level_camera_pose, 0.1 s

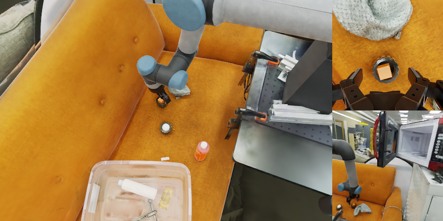R -22 1045 587, 19 98 7, 61 -6 -79, 80. Camera 1102, 0 90 44, 100 0 0
R495761397519598507561494421080

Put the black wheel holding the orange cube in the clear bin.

R494763397519598507561494421080
